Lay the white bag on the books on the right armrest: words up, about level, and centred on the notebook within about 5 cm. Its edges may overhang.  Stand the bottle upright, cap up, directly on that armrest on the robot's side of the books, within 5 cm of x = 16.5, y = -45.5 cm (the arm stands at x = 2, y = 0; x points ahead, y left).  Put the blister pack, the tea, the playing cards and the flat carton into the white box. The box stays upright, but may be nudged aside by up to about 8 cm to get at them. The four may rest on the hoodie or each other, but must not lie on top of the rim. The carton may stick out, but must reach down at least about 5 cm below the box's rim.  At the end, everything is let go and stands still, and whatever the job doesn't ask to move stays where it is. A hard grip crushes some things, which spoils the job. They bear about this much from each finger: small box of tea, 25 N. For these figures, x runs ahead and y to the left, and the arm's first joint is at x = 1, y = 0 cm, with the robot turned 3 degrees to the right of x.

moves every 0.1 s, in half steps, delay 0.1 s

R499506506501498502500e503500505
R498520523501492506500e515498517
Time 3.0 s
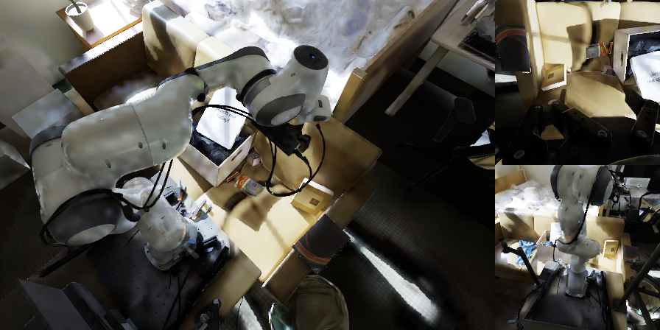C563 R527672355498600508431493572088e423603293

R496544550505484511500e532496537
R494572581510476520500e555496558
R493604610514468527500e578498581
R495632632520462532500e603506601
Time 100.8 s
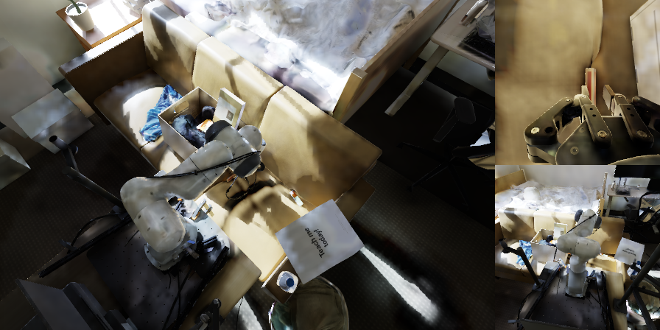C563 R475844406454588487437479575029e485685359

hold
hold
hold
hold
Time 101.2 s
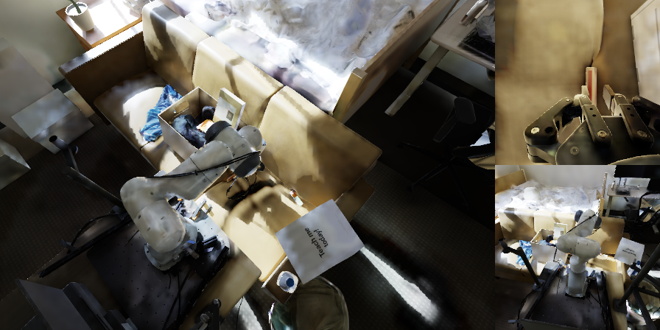C563 R475845407455588486437479575029e485685359

hold
R497506499498500504500
R496516498494498506500
R497522499494498506500
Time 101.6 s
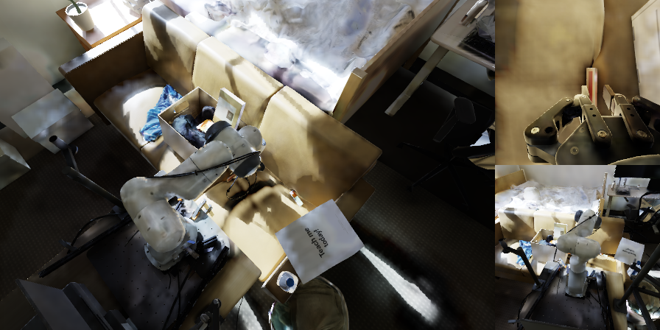C563 R475845406454588485437479575029e485686359

R499530503494498506500
R498530504495498503500
R500530504
R500526504
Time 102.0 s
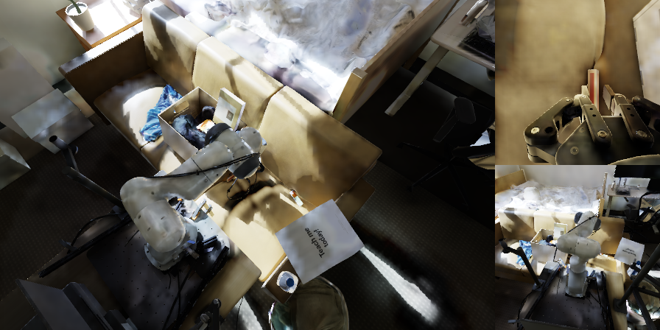C563 R474847406452586482437480575029e484689359

R500524504498500501500
R499520506
R498520508
R496518509501500502500
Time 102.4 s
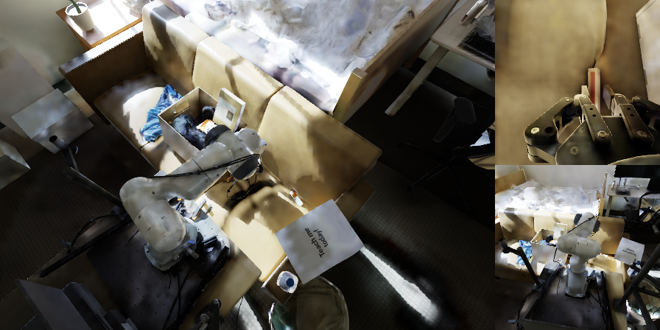C563 R473850406451585481436480575029e483693360

R495518510
R493518511502500503500
R491518512
R491514512511504503500
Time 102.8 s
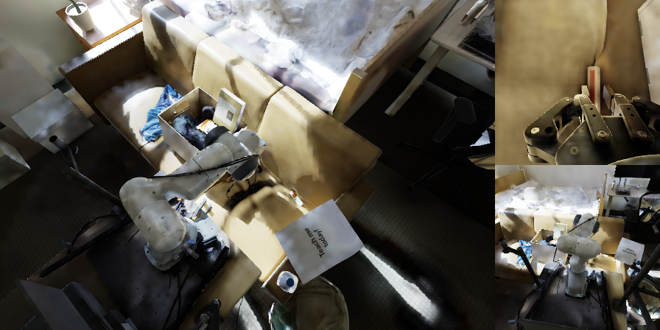C563 R473851407451585481436480575029e483695360

R492512510519506500500
R490512511529510498500e525490475
R489510509538512497500e536486463
R500500500500500500500
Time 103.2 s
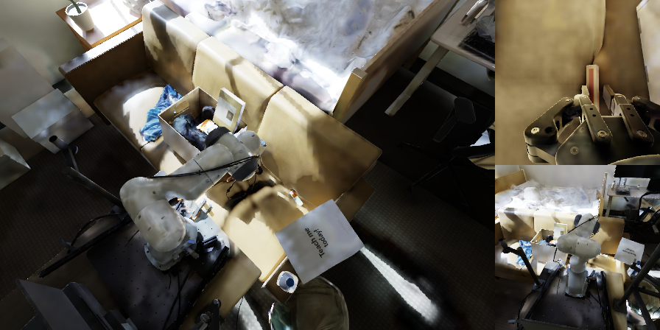C563 R473852408451586483437479575029e483695360

R500500500500500500500
R508502497
R509502499
R507502500
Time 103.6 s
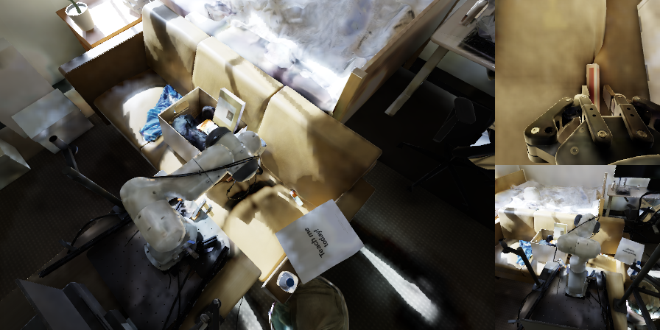C563 R474851408451586483437479575029e484695359

R506504499
R503506498
R503506498
R502504499507502500500
R500504500514506500500
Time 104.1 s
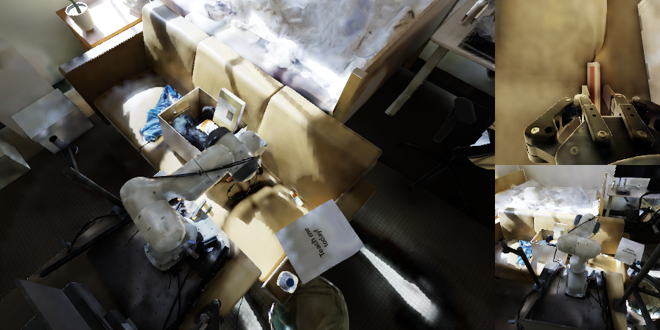C563 R474852408451586483437479575029e484695359

R501502502523508500500
R498502501532510502500
R498500497536510501500
R498500497539510499500
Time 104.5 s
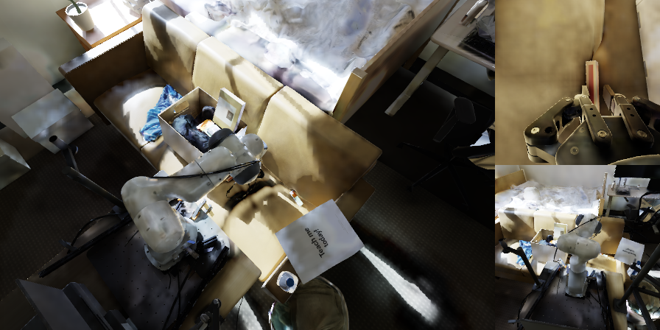C563 R474852409450586491440474576029e487695356

R496500498539510499500
R496500498540508496500
R494500499538508497500
R494500499538508497500
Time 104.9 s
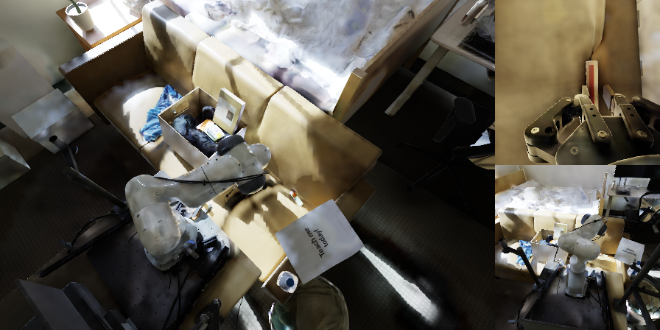C563 R474851409450586510445460573029e494695347

R494500499534508498500
R493500500529508498500
R493500500522504498500
R496500500515502498500
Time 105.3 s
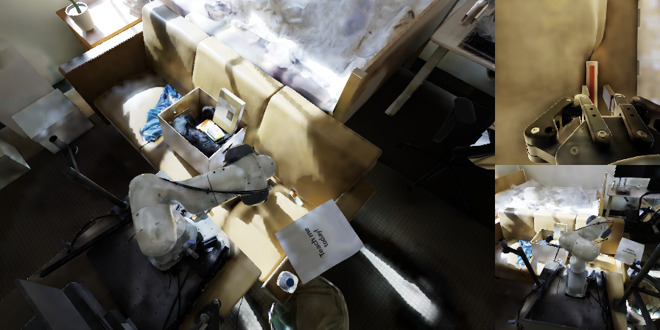C563 R474851409451584522448451570029e498697339

R496500500510500496500e503502493
R496502500507498496500e500500500
R496502500507498496500
R496500500505500497500
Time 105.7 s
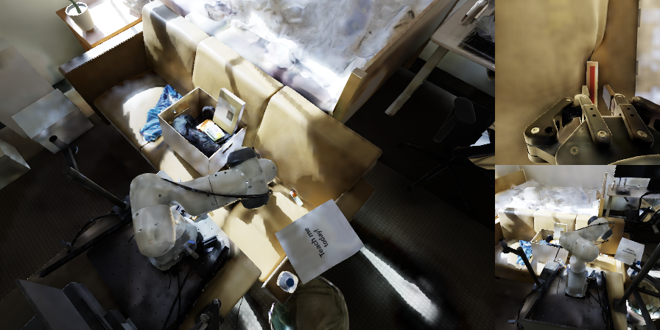C563 R474851409451584524448449569029e499697337

R496500498
hold
hold
hold
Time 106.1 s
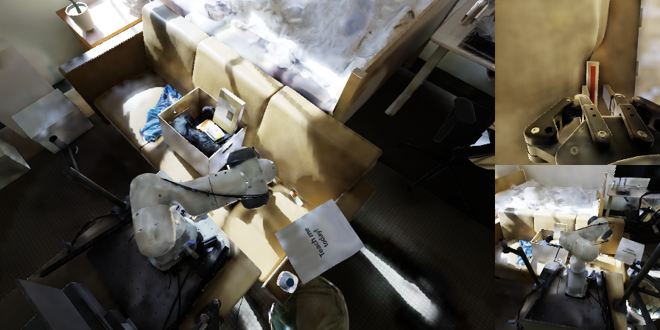C563 R474851409452584526447449568028e499697337

hold
hold
R498500497499500503472
R498500497499500503472
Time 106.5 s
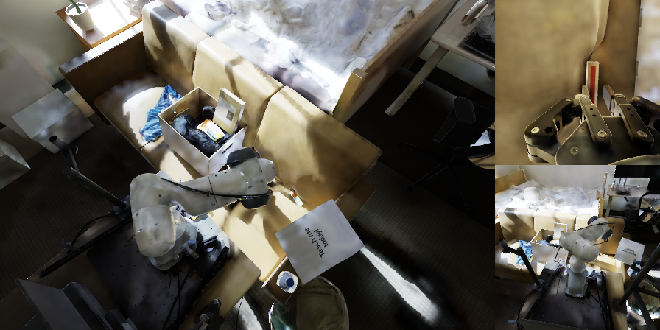C563 R474851409452584526447449568027e499697337

R499500498500498500475
R501496502500498500484
R500496504500498500484
R500496504500498500484
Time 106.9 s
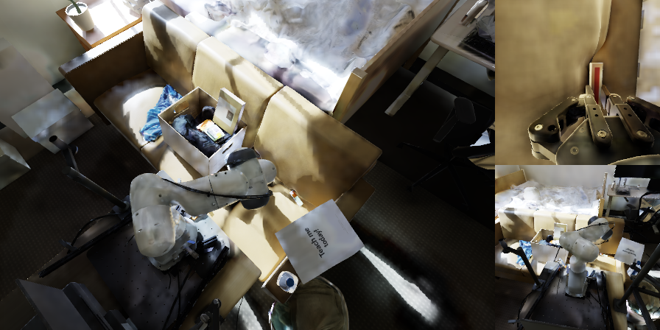C563 R473852409452584526447449568017e499697337

R500496504
R500496504
R500496504
R500496504
R511480498496500498490
R521462492491498494490
R534440483485498488490
R545422474481498484490
R543424471479500485490
R538430470480502487490
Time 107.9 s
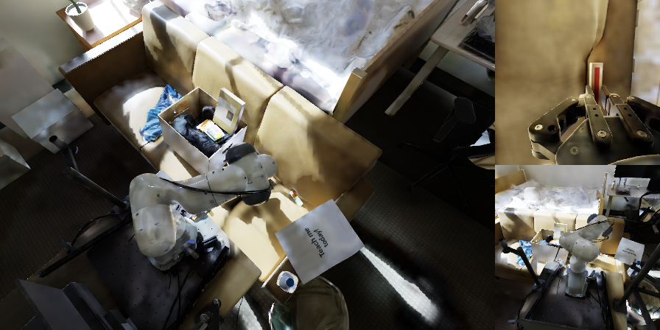C563 R477846409455586523444453568017e498691339

R523450472483502492490
R512470474487504494490
R508484479491504496490
R506492482492506498490
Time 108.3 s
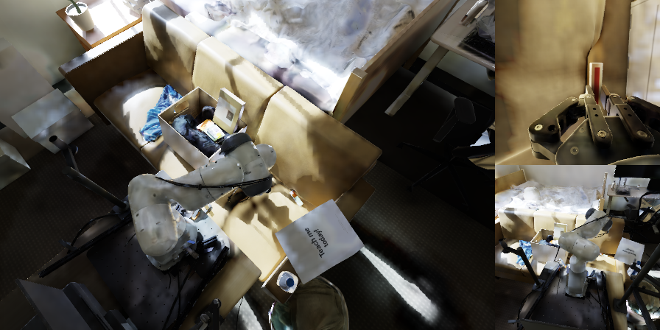C563 R480840407458589518441458569017e497682342

R508494486493506497490
R507494489494506499490
R507492493496504498490
R505492497
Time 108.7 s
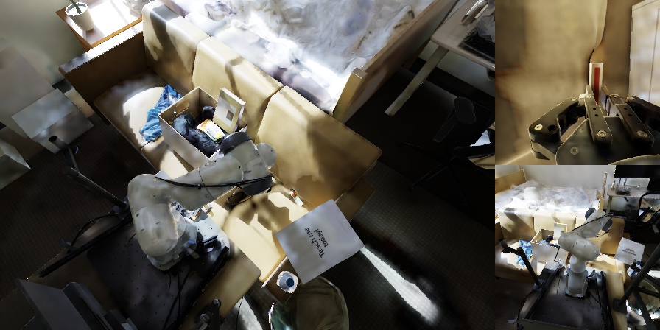C563 R480840405458589517442460571017e497681342

R504494500
hold
hold
hold
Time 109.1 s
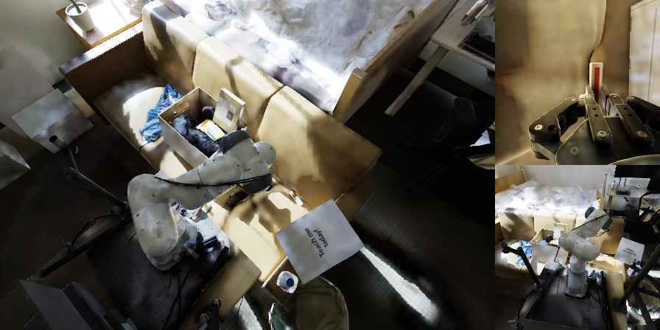C563 R481838405459590516442461572017e497679343

R500504500
R500504500
R499504503
R499504503
R499504503
R499504503
R499504503
R499504503
R499504503
R499504503
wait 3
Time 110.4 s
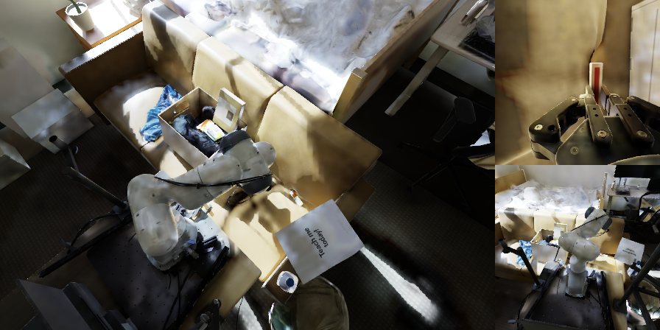C563 R481839405460590516442461572017e497679343

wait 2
R507476503
R511452503
R521400503
R531352500
R532306492
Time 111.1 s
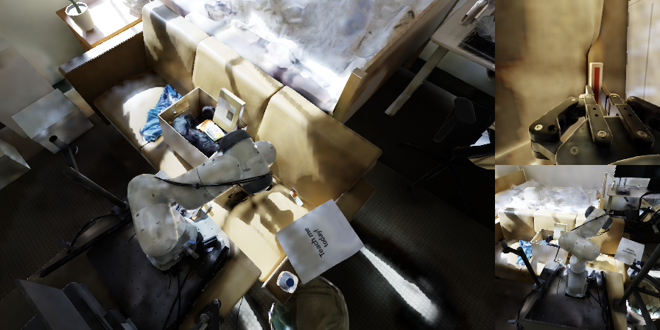C563 R483835407461590518442460571017e497675342

R533278482493500504490
R528266473490500504490
R523266469489500502490
R500276486489500497490e424320439
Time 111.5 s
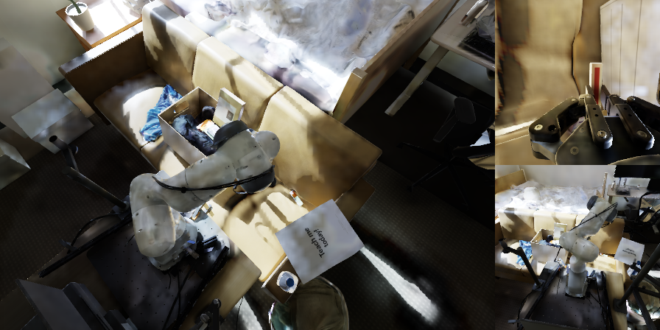C563 R491807411460590520442459570017e494655335

R480284503488498496490e408334454
R439320535486496490490
R410352563482494483490
R378396588480494479490
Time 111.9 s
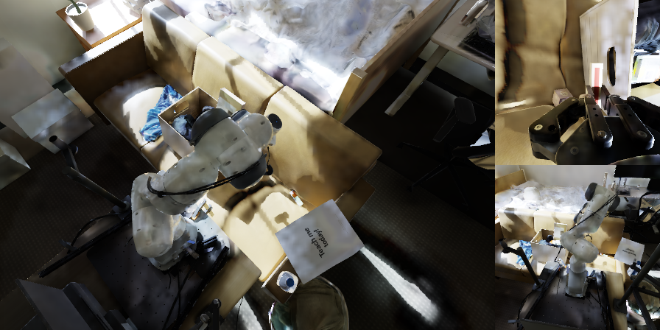C563 R489776419463591517439462569017e483634333

R362428604480494475490
R359448611480494475490
R372458617480494472490
R386462620482494471490
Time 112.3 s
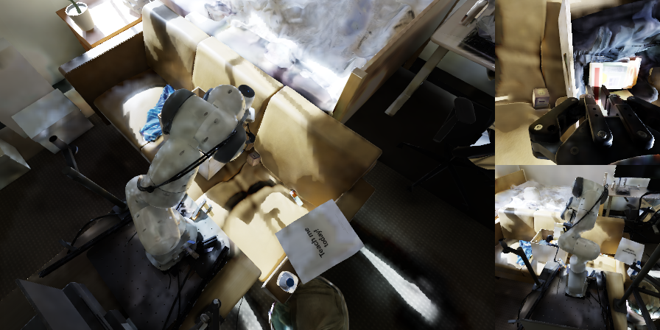C563 R468767436471595510433472569017e469628343

R396462624482494471490
R399464629482496471490
R397468634483496473490
R405500635484498475490
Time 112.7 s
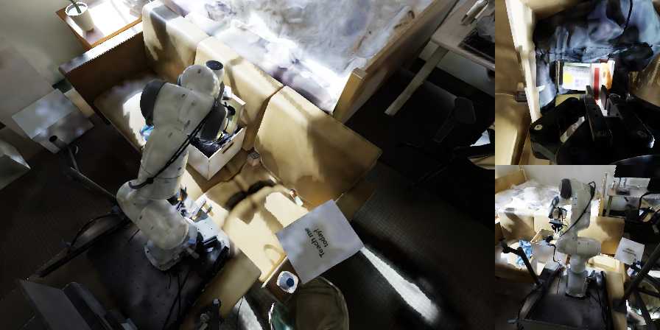C563 R447761454483598503427485566017e456630356

R414532631485498476490
R442580611488500481490e460628602
R465614592492502486490e474642594
R489636573493504493490
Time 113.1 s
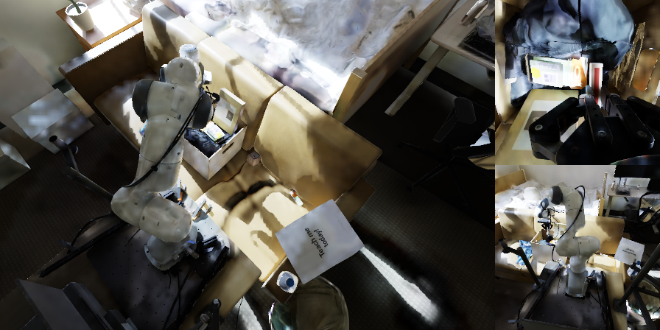C563 R430763471492600498423496564017e446640369

R504642559494506494490
R508624547497506495490
R505604542497506495490
R504574533499504494490
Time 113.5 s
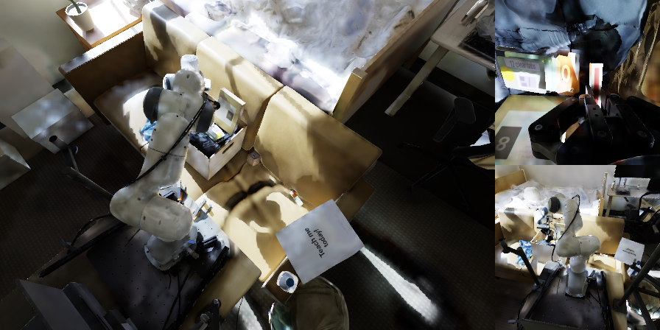C563 R427783478493600495423497564017e444658378

R505552527500504493490
R507536519500504493490
R508528514500504493490
R511518510500504493490
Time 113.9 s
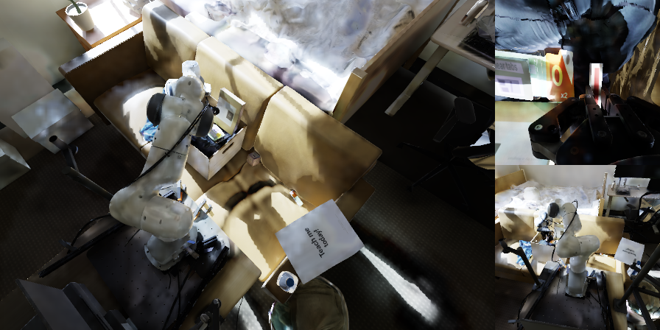C563 R425793481493600495423497564017e442668381

R514510508500504493490
R514504508500504493490
R516500507500504493490
R515500505500504493490
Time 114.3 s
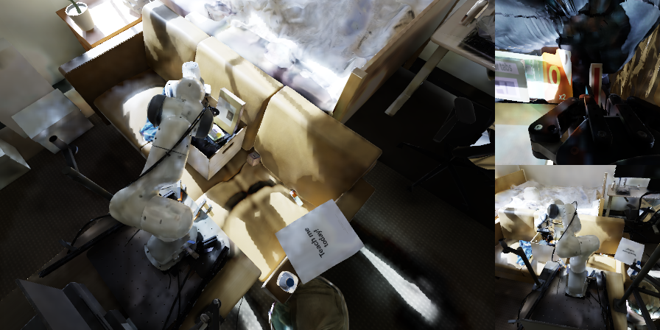C563 R425794481493600495424497565017e442670382

R511500503
R506500499
hold
hold
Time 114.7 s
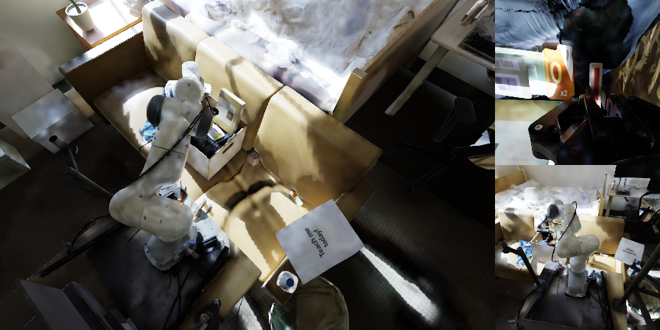C563 R427794482496600496425499566017e441670382

hold
hold
R501500497498498501518
R501498497498498501518
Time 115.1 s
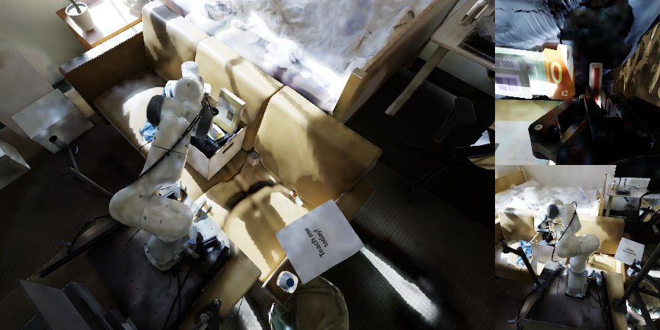C563 R427794482496600496425500566017e441670382

R499498498498498501518
R499500498498498501509
hold
hold
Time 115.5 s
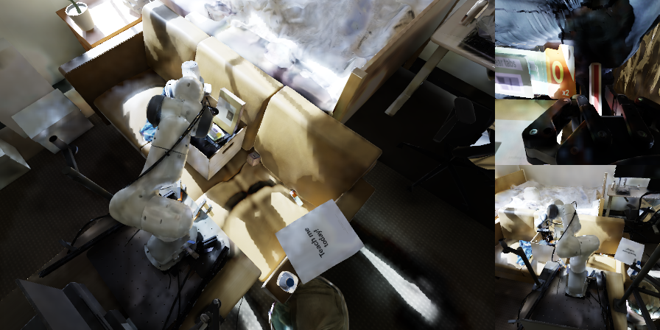C563 R427794482496600495425500566035e441670382

hold
hold
hold
hold
hold
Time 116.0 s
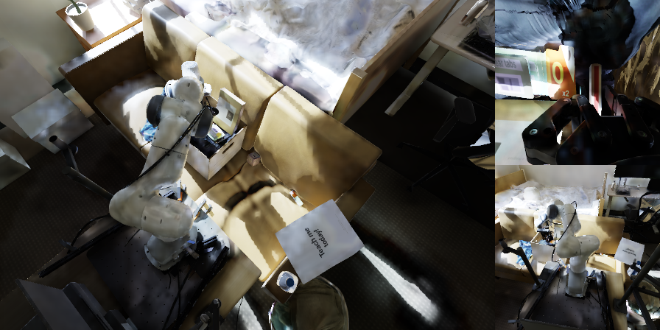C563 R427794481496600495424500565035e441670382

R503478498
R506456494
R514412484
R520374476
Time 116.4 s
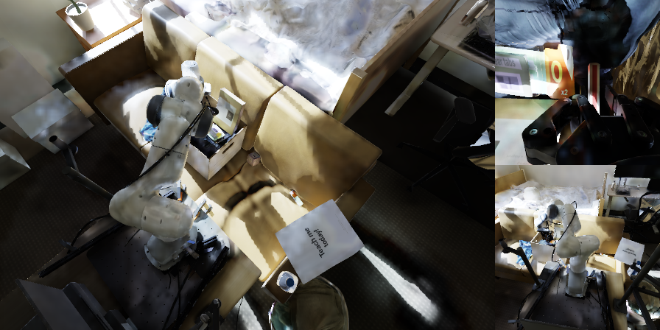C563 R427792483495600496424499565035e442667381

R530344458
R537330439
R562354403497500499506
R586386373497502499506
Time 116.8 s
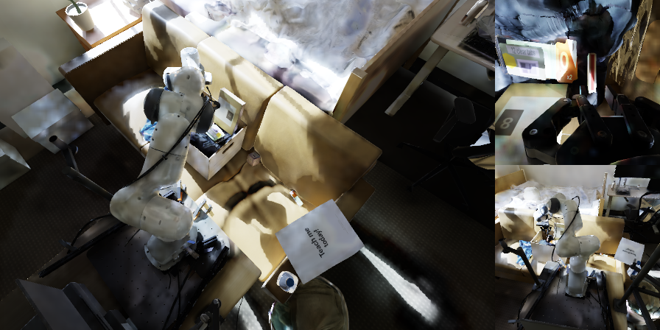C563 R431773483496600497424499565035e445657377

R612440343496502500511
R626484328497502502507
R628512324499502503512
R626522323501502502507
